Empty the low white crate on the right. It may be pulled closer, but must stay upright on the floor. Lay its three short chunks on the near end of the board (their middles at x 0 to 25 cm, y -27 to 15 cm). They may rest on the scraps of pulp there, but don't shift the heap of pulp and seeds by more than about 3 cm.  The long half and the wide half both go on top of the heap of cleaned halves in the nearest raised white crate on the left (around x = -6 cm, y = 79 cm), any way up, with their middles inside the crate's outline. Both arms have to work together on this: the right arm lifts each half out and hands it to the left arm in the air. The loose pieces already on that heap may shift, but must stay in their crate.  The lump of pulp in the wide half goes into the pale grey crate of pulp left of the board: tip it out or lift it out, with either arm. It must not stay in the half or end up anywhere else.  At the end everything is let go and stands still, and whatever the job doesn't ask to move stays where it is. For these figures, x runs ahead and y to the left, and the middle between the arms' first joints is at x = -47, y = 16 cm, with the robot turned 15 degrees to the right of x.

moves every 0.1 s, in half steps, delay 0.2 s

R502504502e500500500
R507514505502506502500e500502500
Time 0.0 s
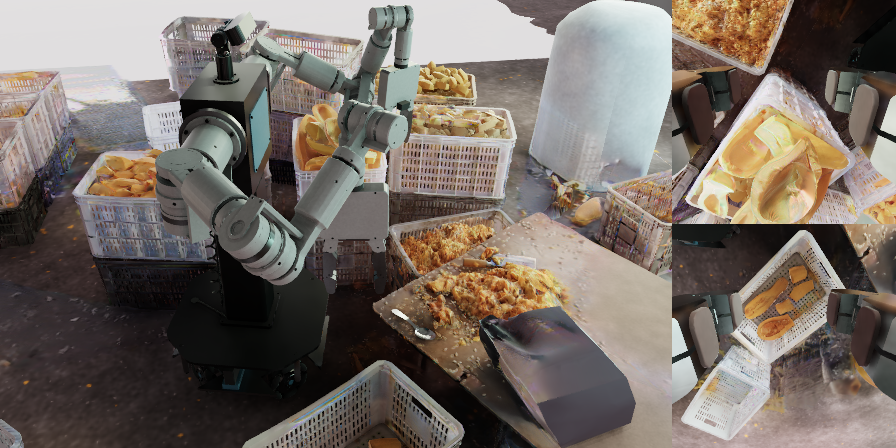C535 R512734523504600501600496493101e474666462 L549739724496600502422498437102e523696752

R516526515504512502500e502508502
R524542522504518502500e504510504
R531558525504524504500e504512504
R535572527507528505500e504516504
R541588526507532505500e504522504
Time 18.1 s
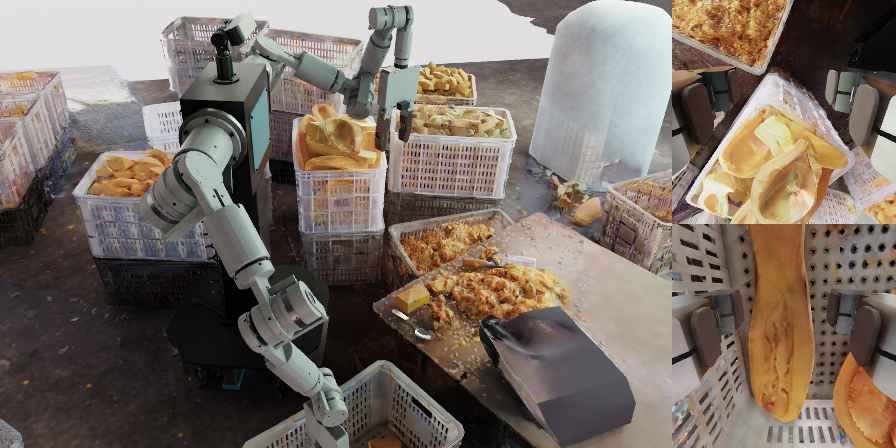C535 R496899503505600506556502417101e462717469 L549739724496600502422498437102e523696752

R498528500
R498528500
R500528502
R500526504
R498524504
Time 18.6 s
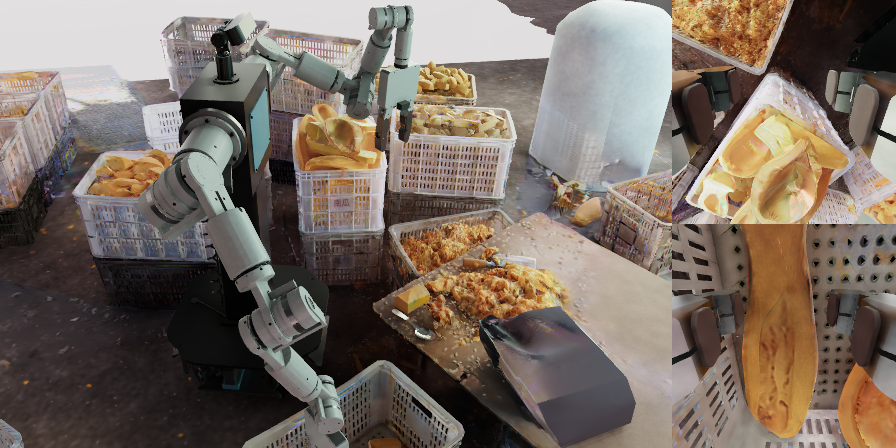C535 R496906503505600506557502418101e461723473 L549739724496600502422498437102e523696752

R498516502
R500516502
R500518502
R498512502
R500504502500500498460
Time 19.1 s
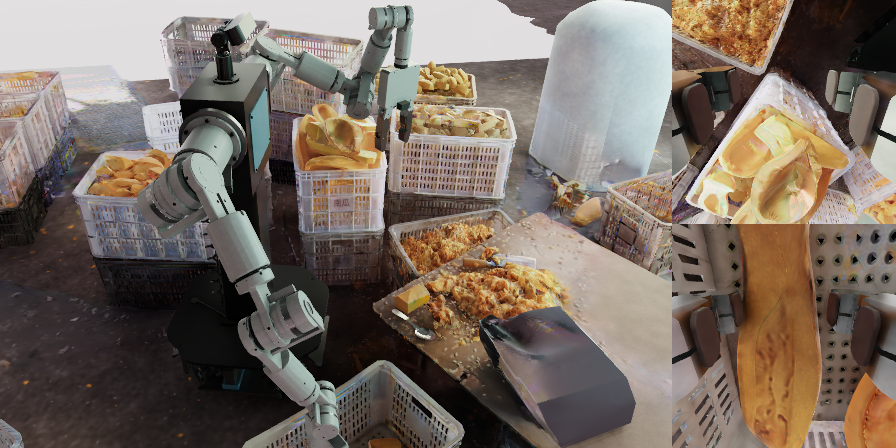C535 R496911504505600506557502418101e460727476 L549739724496600502422498437102e523696752

R500500500500500498460
R500500500500500500460
R500500500500500500460
R500500500498500500460
R500500500500500500460
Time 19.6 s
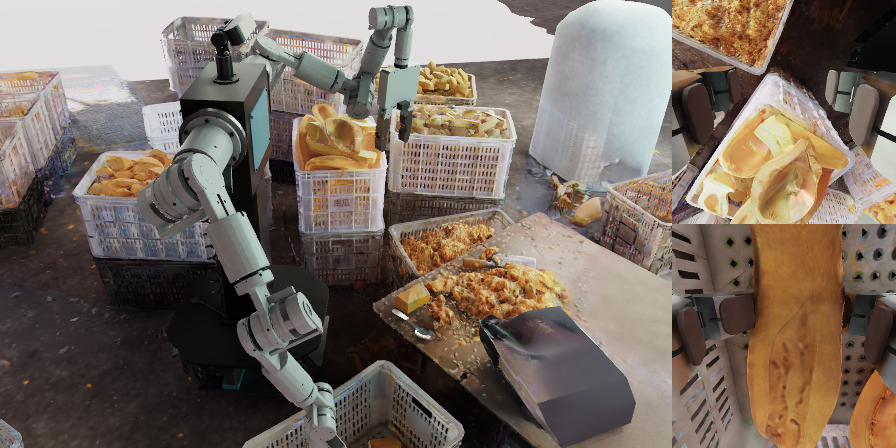C535 R496912504506600505557501418057e459728477 L549739724496600502422498437102e523696752

R502500500500498500460
R500494500
R498486500
R500480500
R502478498
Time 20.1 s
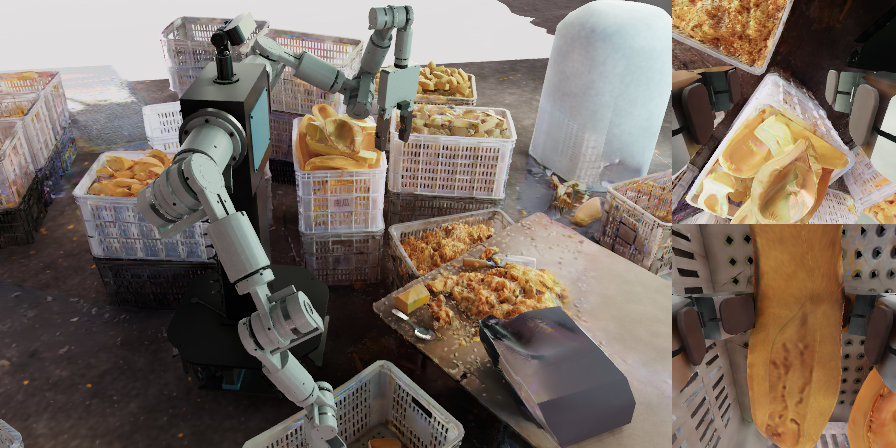C535 R496910504505600505556501417057e460727476 L549739724496600502422498437102e523696752

R502476498
R502476498
R502480498
R502484496
R502490498
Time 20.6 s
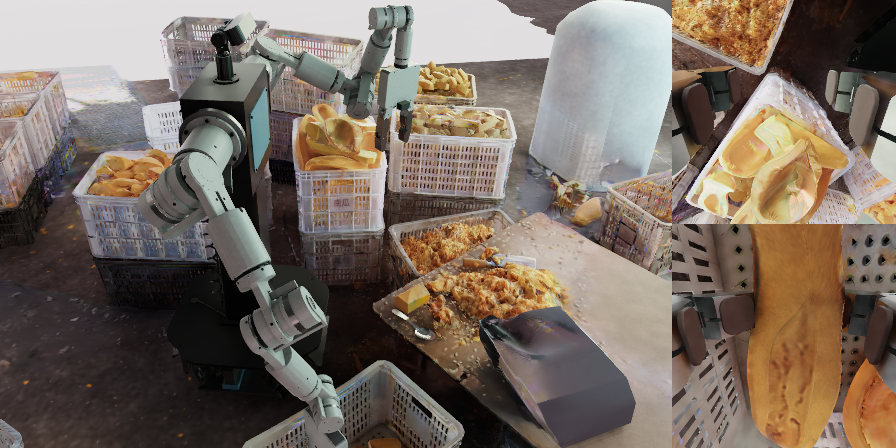C535 R496905504506600505557501418057e462722473 L549739724496600502422498437102e523696752

R500496498
hold
hold
hold
hold
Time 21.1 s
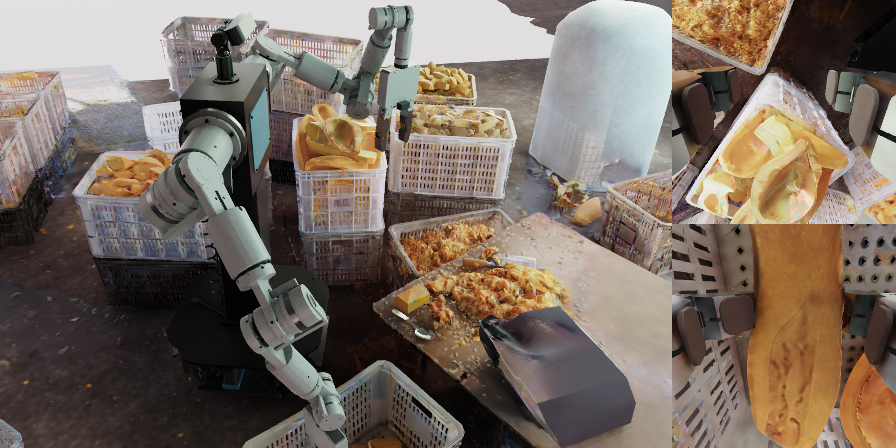C535 R496903504506600505557501418057e463718471 L549739724496600502422498437102e523696752

R512490499500502500490e502494496
R540458496502510500490e511470485
R574418493506520497490e521440472
R602378494508526495490e524412461
R608346493510530497490e520394454
R603324504512532499490e509382453
R589312509514532499490e495378454
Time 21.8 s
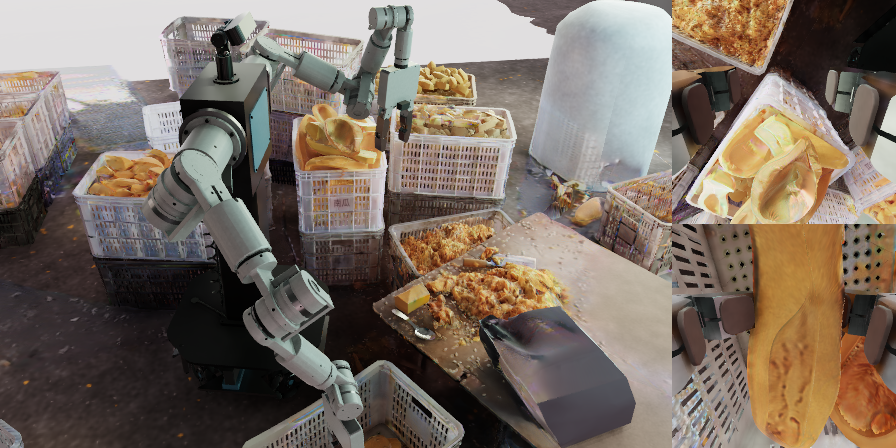C535 R513879503507599510540506409056e466703464 L549739724496600502422498437102e523696752

R566316520514530499490e482386458
R545326524514528501490e472396463
R527352527514522501490e469414471
R512386523510516501490e470436479
R505434514506508501490e481466488
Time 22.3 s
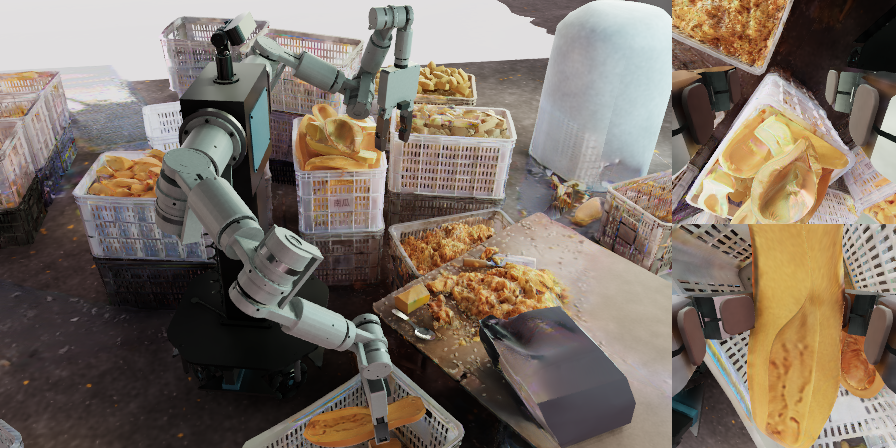C535 R528834509510597520514519403056e464678454 L549739724496600502422498437102e523696752

R505472506e491486495
R502496498
hold
hold
hold
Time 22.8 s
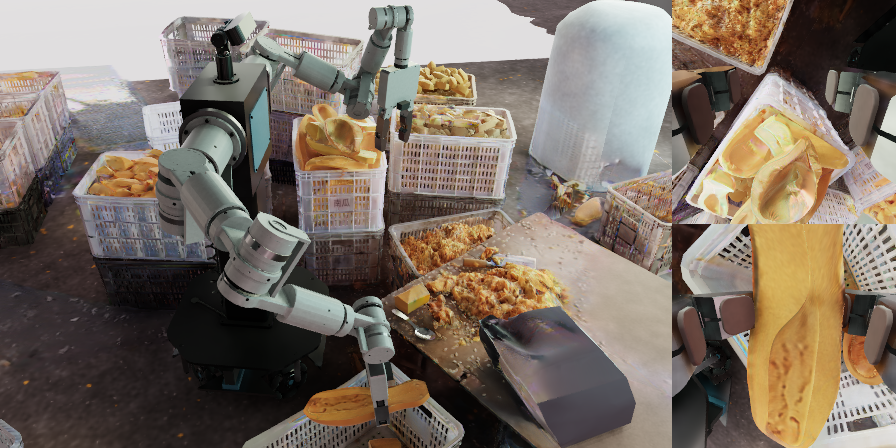C535 R528826511510597523510521403056e461671452 L549739724496600502422498437102e523696752

R506496516502502500490e502502502
R521486554508506499490e511512507
R542472602516512498490e521526514
R557458647522516500490e530538521
R562442677526520501490e537548528
R566420700532524503490e537556532
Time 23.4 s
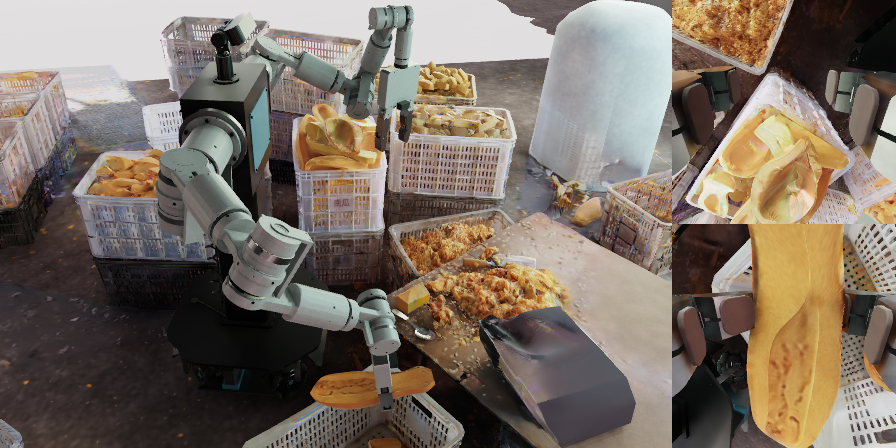C535 R536820530513594531502531405056e464676455 L549739724496600502422498437102e523696752

R558408699537524506490e536560537
R558394697539524508490e534562539
R548394674535524511490e528560539
R543390652535522511490e524556538
R532408617529520511490e515548531
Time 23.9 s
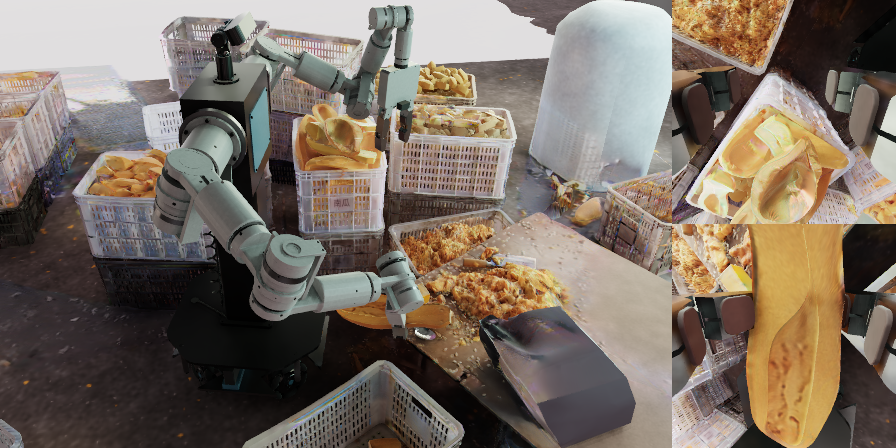C535 R552795580517581556477559422056e472690464 L549739724496600502422498437102e523696752

R526424584523516508490e513536525
R515452551515508505490e506522516
R506482520504504502490e503508508
R502496504
hold
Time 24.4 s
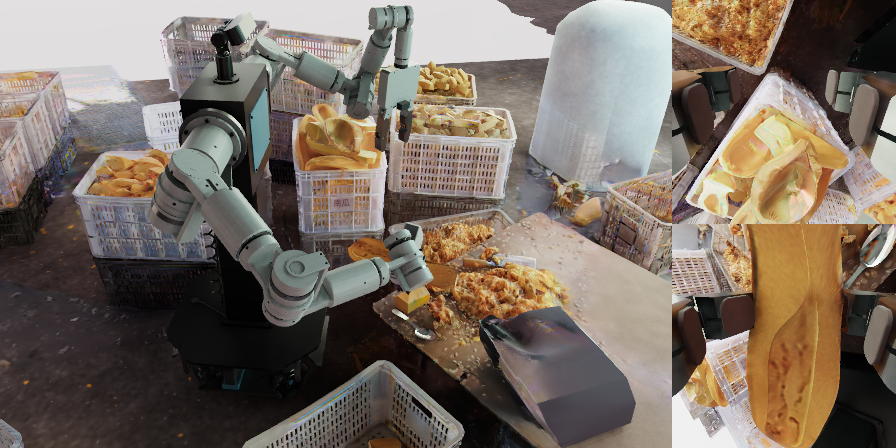C535 R558779599520572567465569436056e476699469 L549739724496600502422498437102e523696752

hold
hold
L502500484494498501500e500498504
L510500441478492504500e499496510
L520492396462484506500e498494518
L526478377456480506500e496492522
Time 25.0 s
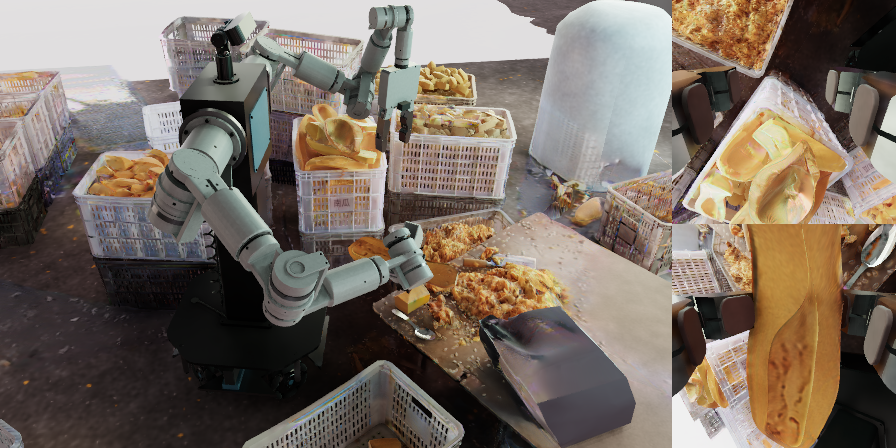C535 R558779599520572567466569436056e476699470 L550739718495600495424493435102e522696753

L527468389459482508500e496492520
L521472428472488505500e497494514
L510488477490494501500e499496506
L502498498
hold
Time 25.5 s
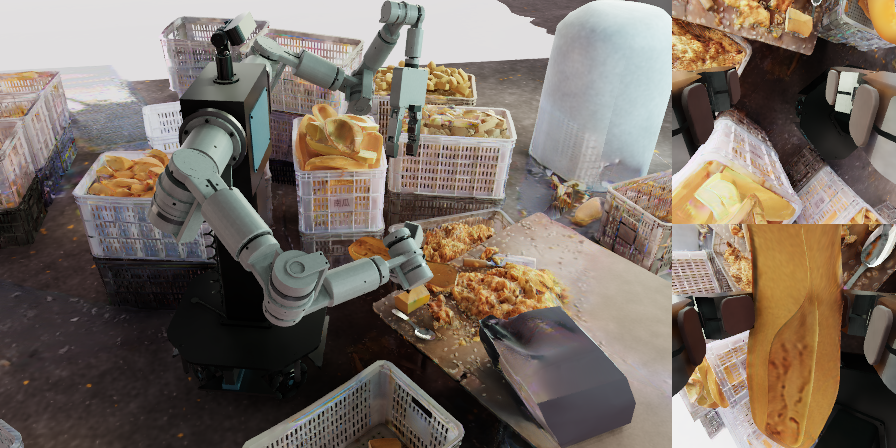C535 R558779599520572567465569436056e476699470 L555734695493594466434470431102e522695757

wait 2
L498506484498500502500e501502494
L498520442493498509500e502510484
L495540392487496515500e501522470
L489560350482492522500e500536458
L484574321479488526500e495546448
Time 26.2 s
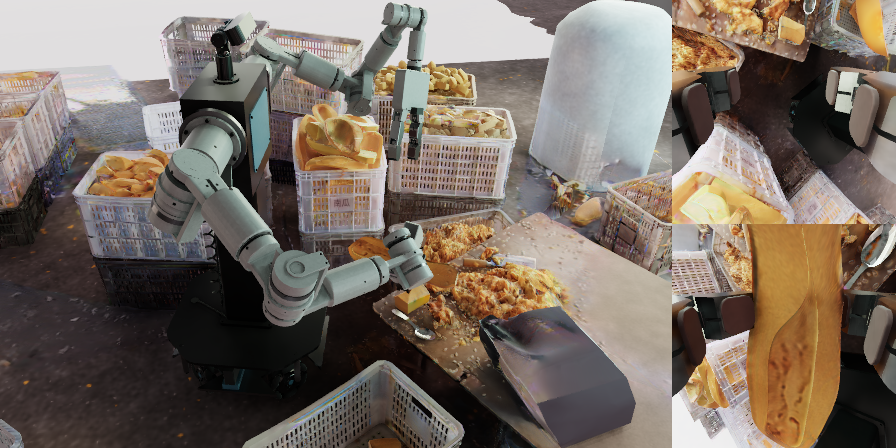C535 R558779599520572567465569436056e476699470 L556737683489591460437463432102e521698753

L477584307479486530500e492550442
L470590304481484530500e490548439
L469590314485482528500e486548439
L469586334486484525500e484542443
L470574362490486523500e485536451
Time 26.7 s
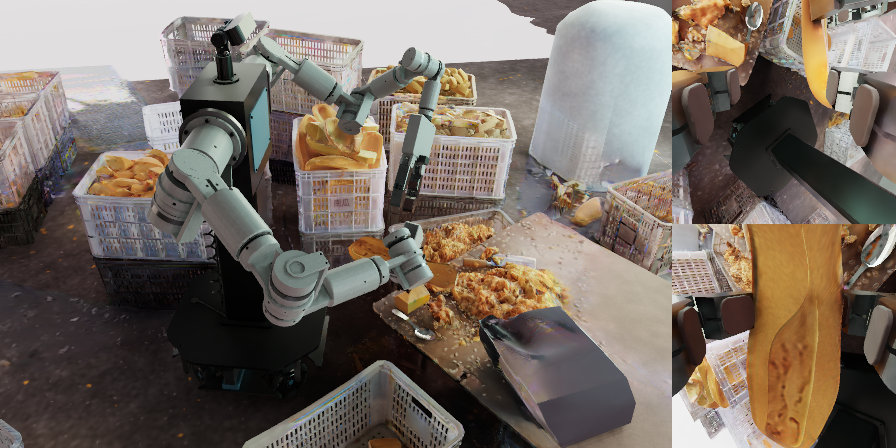C535 R558779599520572567465569436056e476699470 L551758633475577441460436434102e520709741

L474558400494488517500e486528463
L484534443497492508500e490518481
L492516479e495508492
L498504496
hold
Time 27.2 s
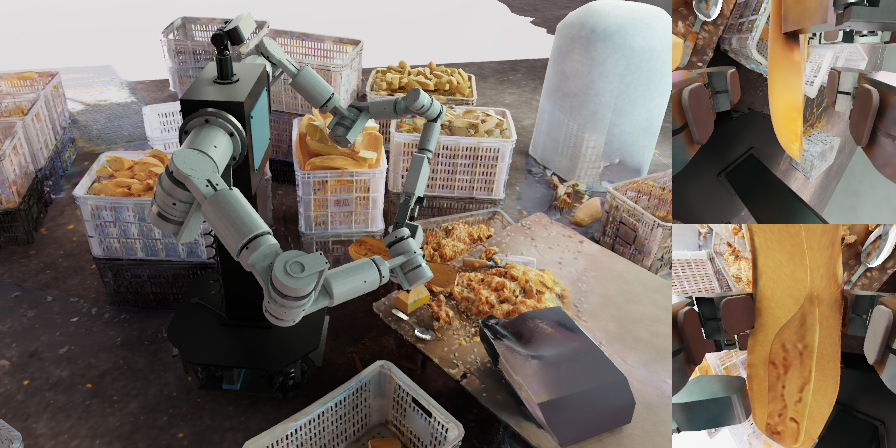C535 R558779599520572567465569436056e476699470 L546770610472570435475429435102e517715732

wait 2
L497504494498502500493
L495510488498502500493
L492514485
L492514483500502498500
L492516483500502498492
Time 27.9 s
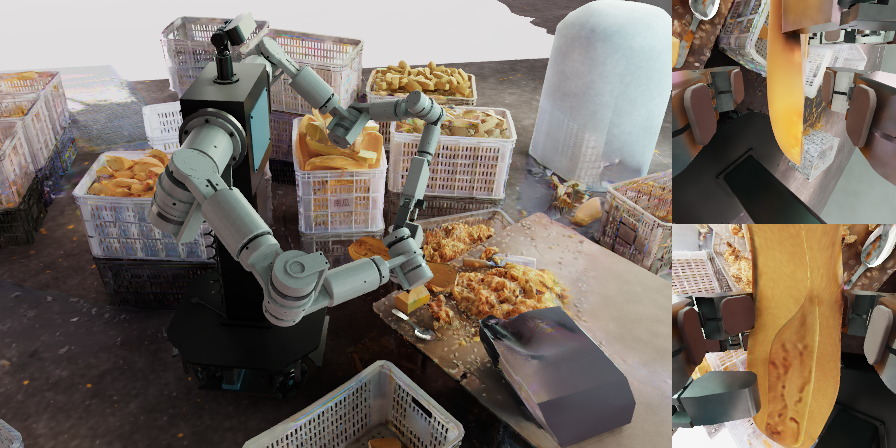C535 R558779599520572567465569436056e476699470 L546772608471569434475428435096e516716730

L490516481500502498495
L490518483500502498508
L492516483
L492518483
L490518485500500500505
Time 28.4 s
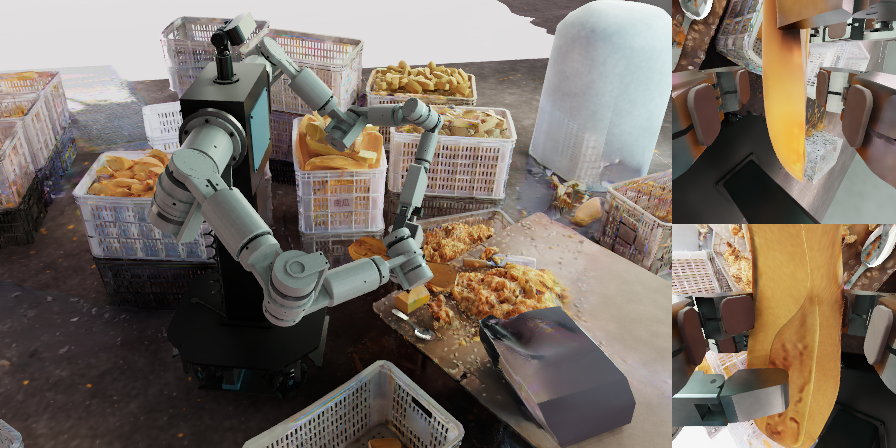C535 R558779599520572567465569436056e476699470 L544777603472570434472429436083e515718728

L490518485
L492518485
L495510490
L495508490
L495512488
